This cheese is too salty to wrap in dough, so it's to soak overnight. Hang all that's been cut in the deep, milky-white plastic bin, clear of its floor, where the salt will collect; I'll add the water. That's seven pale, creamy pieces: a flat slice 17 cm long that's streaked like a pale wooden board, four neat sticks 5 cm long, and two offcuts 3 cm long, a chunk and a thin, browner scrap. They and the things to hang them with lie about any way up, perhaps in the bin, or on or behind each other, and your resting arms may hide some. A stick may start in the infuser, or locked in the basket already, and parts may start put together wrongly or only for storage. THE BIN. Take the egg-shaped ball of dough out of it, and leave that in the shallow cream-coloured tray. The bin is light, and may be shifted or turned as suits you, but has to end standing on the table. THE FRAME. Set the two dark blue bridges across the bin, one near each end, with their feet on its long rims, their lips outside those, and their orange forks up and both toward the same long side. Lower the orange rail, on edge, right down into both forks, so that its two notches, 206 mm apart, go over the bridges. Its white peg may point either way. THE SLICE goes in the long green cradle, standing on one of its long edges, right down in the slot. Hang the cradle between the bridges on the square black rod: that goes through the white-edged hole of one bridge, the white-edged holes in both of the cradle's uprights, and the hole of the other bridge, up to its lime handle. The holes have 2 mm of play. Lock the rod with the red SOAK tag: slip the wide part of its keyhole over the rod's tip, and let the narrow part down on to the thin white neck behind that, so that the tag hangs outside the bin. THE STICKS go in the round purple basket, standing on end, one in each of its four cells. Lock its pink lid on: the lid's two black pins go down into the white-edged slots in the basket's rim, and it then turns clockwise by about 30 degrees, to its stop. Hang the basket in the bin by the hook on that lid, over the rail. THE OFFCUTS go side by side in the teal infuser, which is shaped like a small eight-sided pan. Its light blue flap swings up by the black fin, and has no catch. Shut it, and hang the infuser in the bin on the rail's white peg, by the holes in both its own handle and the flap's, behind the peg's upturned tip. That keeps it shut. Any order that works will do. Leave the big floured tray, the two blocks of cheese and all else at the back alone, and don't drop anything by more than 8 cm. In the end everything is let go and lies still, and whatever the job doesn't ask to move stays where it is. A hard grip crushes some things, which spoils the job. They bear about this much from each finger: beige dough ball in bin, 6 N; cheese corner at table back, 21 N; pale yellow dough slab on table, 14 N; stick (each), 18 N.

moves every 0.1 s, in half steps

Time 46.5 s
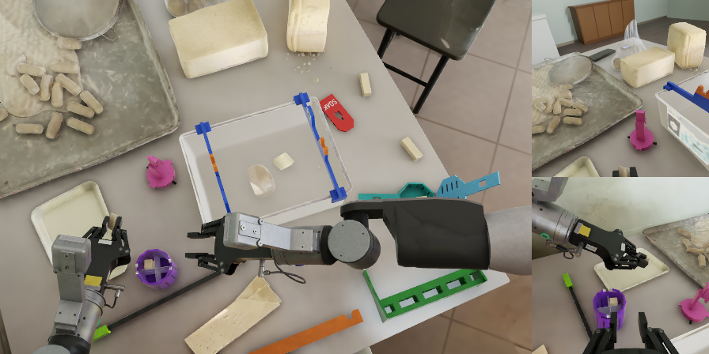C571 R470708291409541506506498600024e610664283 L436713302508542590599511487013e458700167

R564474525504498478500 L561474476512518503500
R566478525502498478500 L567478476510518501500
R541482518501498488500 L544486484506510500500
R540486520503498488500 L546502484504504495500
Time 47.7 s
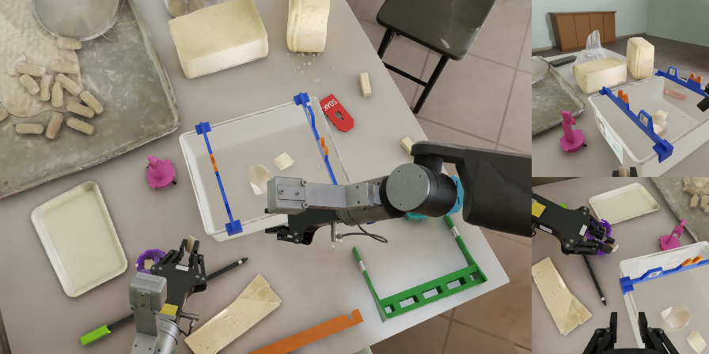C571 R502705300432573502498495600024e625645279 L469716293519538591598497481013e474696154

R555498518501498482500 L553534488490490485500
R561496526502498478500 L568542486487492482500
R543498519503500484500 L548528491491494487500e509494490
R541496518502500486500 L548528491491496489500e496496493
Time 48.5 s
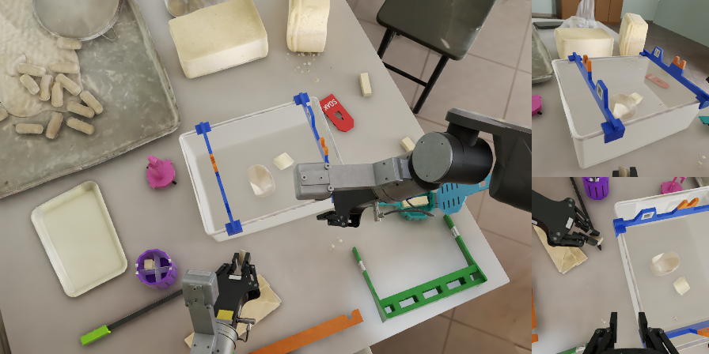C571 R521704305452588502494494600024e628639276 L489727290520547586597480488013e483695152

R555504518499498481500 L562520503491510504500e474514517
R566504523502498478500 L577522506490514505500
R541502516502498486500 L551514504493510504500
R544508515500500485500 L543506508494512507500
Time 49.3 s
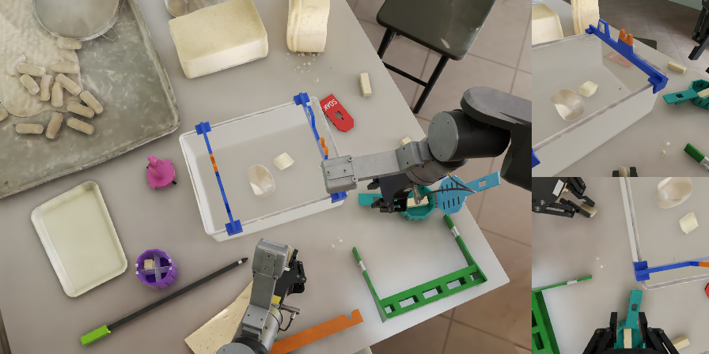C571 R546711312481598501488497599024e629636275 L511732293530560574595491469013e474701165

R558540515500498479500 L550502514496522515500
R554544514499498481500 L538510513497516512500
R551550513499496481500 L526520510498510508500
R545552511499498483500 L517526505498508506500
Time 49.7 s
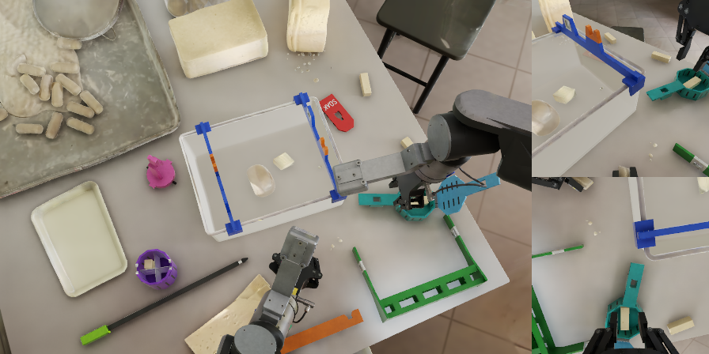C571 R557720316495600502486498599024e628636276 L517735295533564569591497460013e472703172

R529536502499498489500 L512518501499506504500e483502516
R524530503500498492500e496492505 L506514502e483502510
R524528505500498492500e494490507 L502514501
R523524507500500492500 L500514500
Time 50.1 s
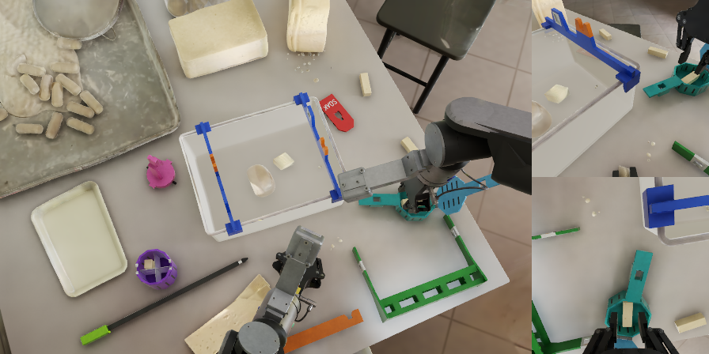C571 R562726316501600501485499599024e627635277 L519737295533565569591498458013e470703174

R517518507500500494500 L500512500
R515516504 L501510498
R512516501499498496500 L501508498
R512514501 L500508500
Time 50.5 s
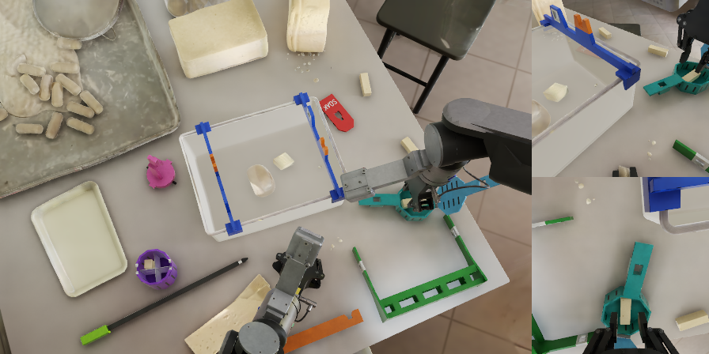C571 R564729317504600502484499599024e627636278 L519739295533565569591498458013e469703174

R510514501499500496500 L500508500
R510514501 L500506500e486500504
R510514501499500496500 L500506500e486500504
R508510500 L500506500
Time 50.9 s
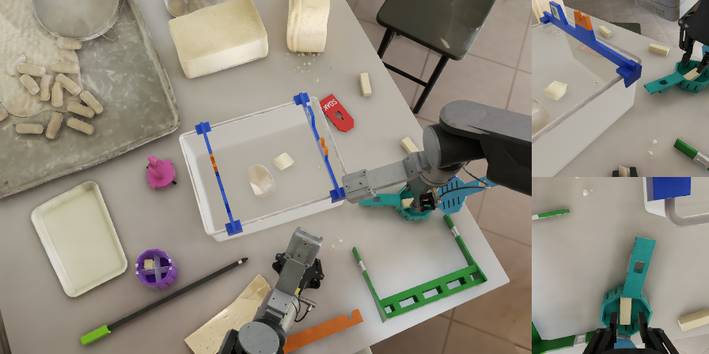C571 R566731318506600502484499599024e626636278 L518740295533565569591498458013e468703175

R504504499 L501504498
Re497492503
Re497492503
hold
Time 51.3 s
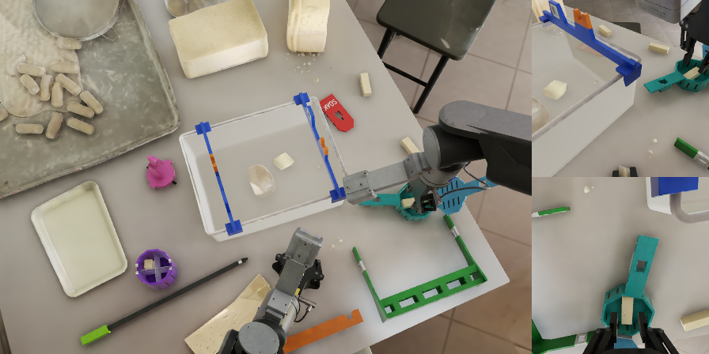C571 R567731318507600501484500599024e626635279 L518740295533565569591498458013e468703175

hold
hold
hold
L500502500500500500540
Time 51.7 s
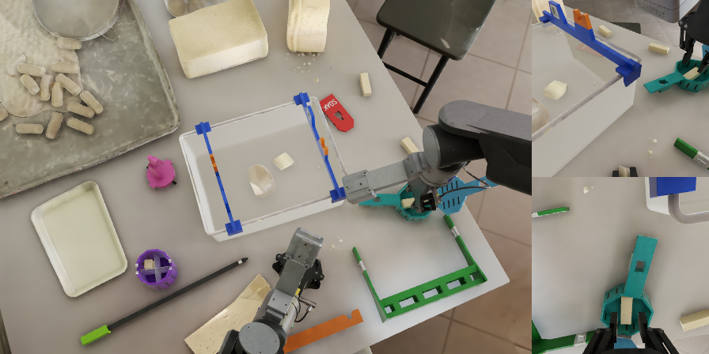C571 R567731318507600501484500599024e626635279 L518740295533565569591498458018e468703175

L500500500500500500540
L500500500500500500540
L500500500500500500529
L500500500500500500516
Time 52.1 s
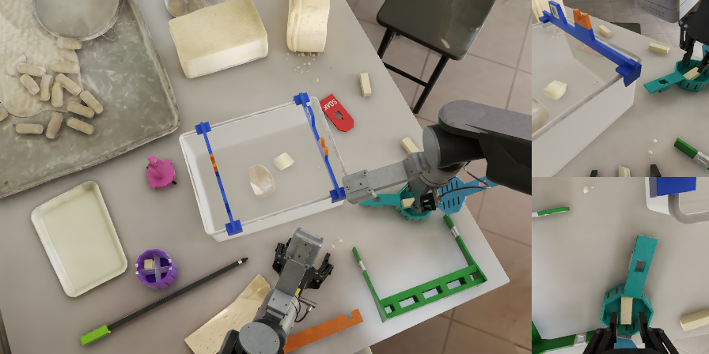C571 R567731318507600501484500599024e626635279 L518740295533565569591498458067e468703175

L500500500500500500507
hold
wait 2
L497472489
L492442479500502500500
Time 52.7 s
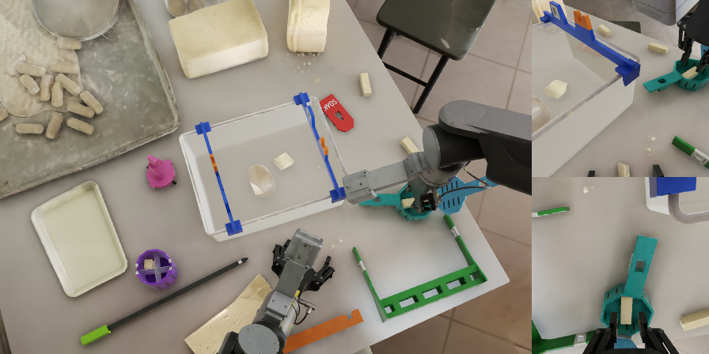C571 R567731318507600501484500599024e626635279 L518737294533565568591498458070e466703175

L507416498508516500500
L522410517512528501500
L519410537515532504500
L516412546517534507500
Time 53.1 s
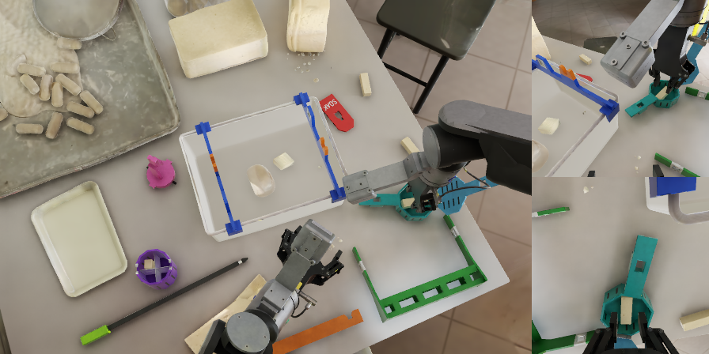C571 R567731318507600501484500599024e626635279 L522721296545561565581502441070e458703184

L496432557513528512500
L481450565508522515500
L475462564506518514500
L468472566506514514500
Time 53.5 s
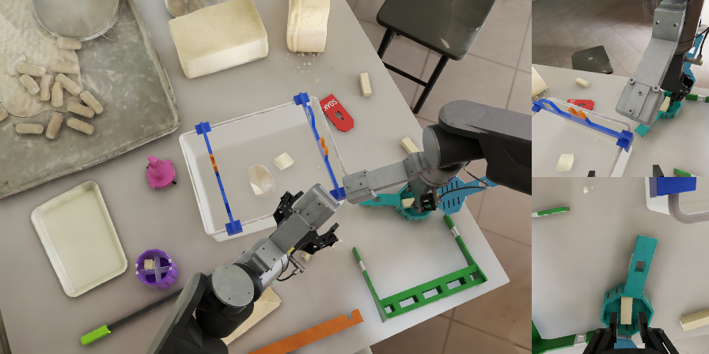C571 R567731318507600501484500599024e626635279 L520712308550562560570512429070e447698203

L462484568504512516500
L457488569502512515500
L453496563496512520500
L445506559493512523500
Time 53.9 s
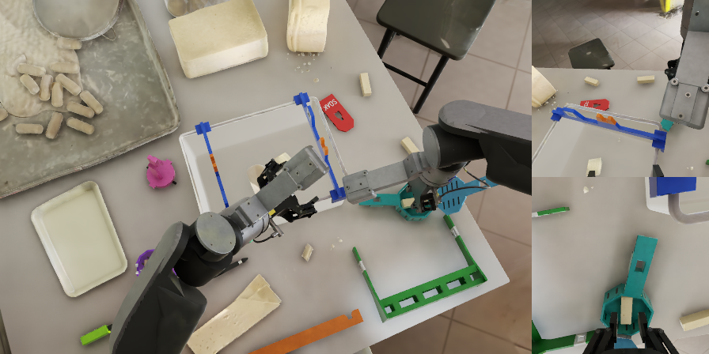C571 R567731318507600501484500599024e626635279 L513711318549567555562517424070e440691215

L455504549496510522500
L454514537491510524500
L454528522486512527500
L464518517493506519500
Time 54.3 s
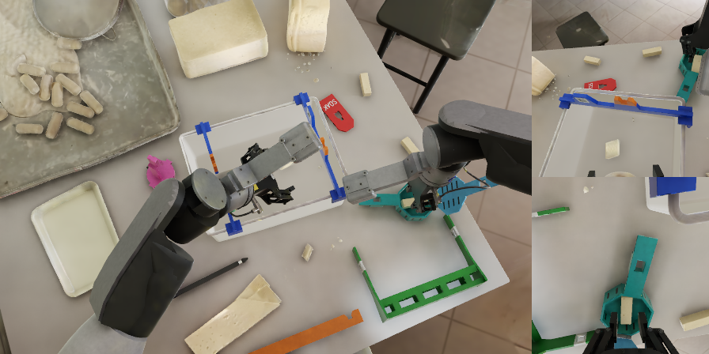C571 R567731318507600501484500599024e626635279 L503715325540580546552521417070e435679228

L471518506491506516500
L476526497487508517500
L472524502489506518500
L485512502495504511500
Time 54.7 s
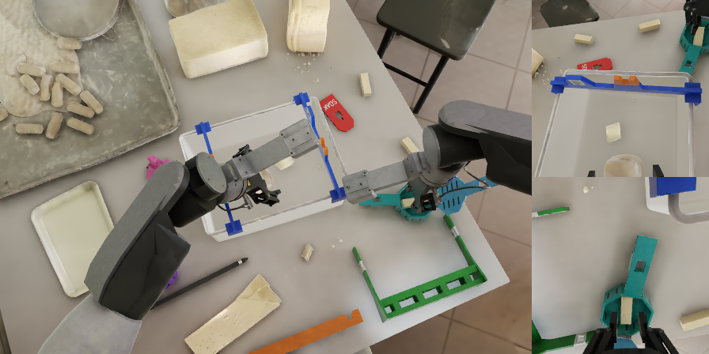C571 R567731318507600501484500599024e626635279 L498720325533587538546520414070e433673232

L487510501495504509500
L488512499493504510500
L487512501493504508500
L492510500496502507500
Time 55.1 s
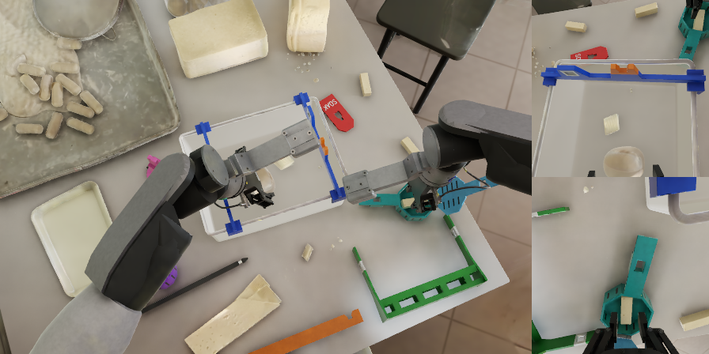C571 R567731318507600501484500599024e626635279 L496723325529590533543519412070e433670235

L490510499496502507500
L492510498493504508500
L489508501495504509500
L493504502
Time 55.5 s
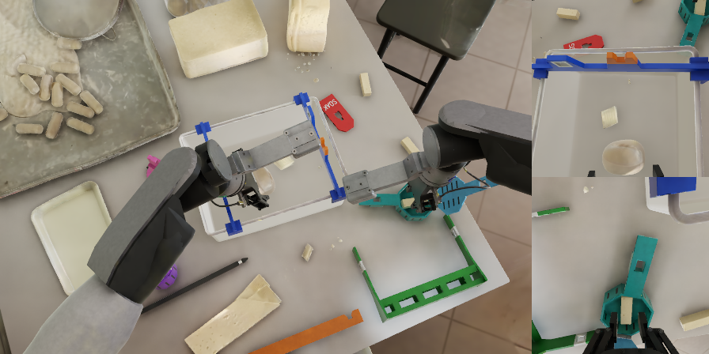C571 R567731318507600501484500599024e626635279 L494725324525592529540518410070e433668237

hold
hold
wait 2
R500522500 L507518506500496500500
R501538498 L512534510500492500500
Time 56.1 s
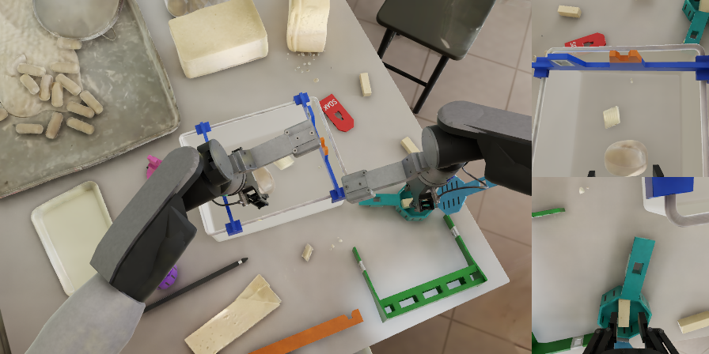C571 R566733319506600502484499599024e625635279 L494727325523592530541519411070e434669237

R504536493 L511532505499492498500
R504530493 L509524505
R503526497 L507518506
R504526495 L507518506
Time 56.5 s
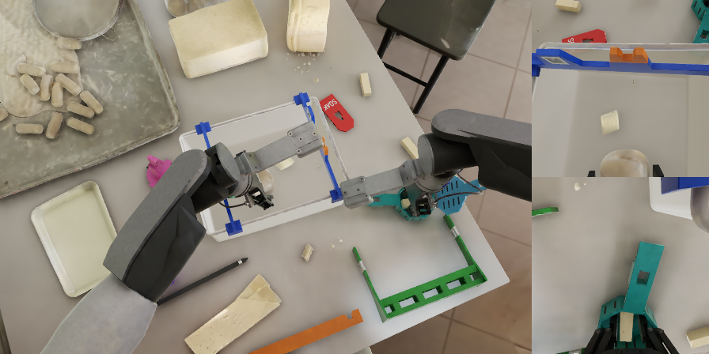C571 R567739318506600502484499599024e624637280 L496732326524592530544518412070e438671237

R503518497 L503512505
R503510497 L503512503
R501504498 L505512504
L505514504
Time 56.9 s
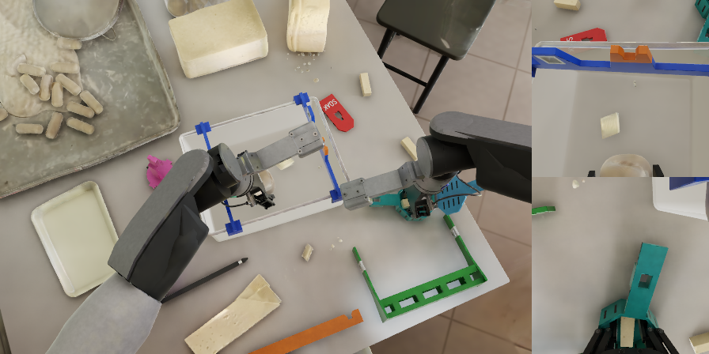C571 R567740318507600501484500599024e624638281 L496734327524592530544518412070e439672237

L503514505
L503514503
L501508502
L502504501
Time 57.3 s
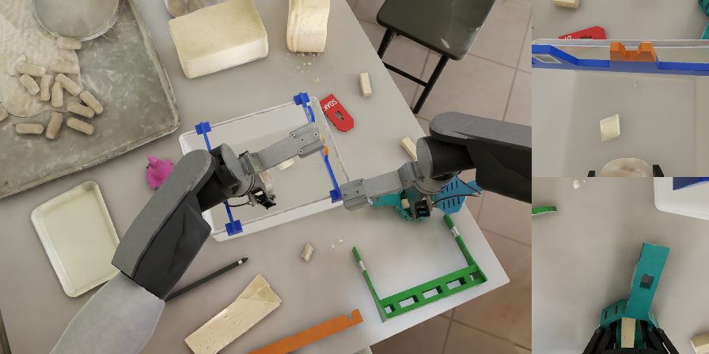C571 R567741318507600501484500599024e624638281 L497736328524592530544517412070e440673238

hold
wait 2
R500500500500500500495 L500500500500500500495
R500500500500500500495 L500500500500500500495
R500500500500500500495 L500500500500500500495
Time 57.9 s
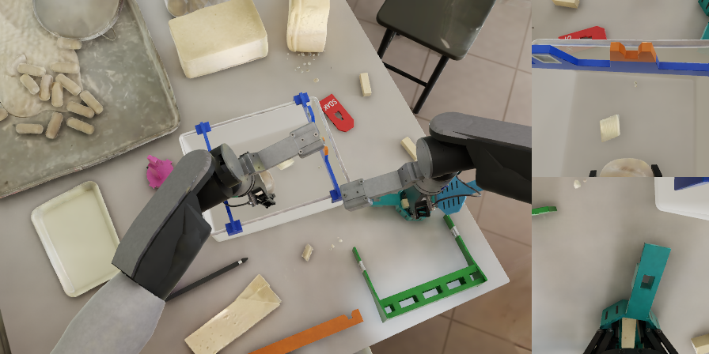C571 R567741318507600501484500599020e624638281 L497736328524592530544518412066e440673238

R500500500500500500495 L500500500500500500495
R500500500500500500495 L500500500500500500495
R500500500500500500495
R500500500500500500495
